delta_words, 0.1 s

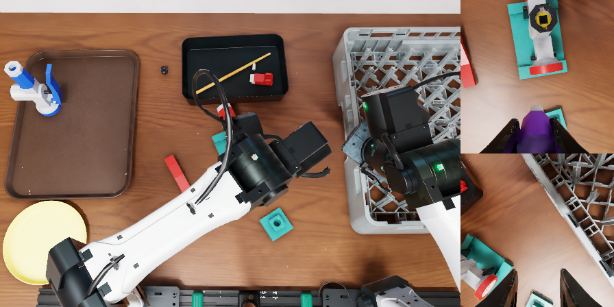R 236 646 245, 6 88 47, 81 23 -54, 28. L 35 675 210, -4 93 37, 96 -7 27, 20. Camera 898, 0 94 34, 100 0 0

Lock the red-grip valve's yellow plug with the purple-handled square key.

R right 0 tipaway 0 L left 10 up 5 away 38 tipnear 1 ccw 3 close 11
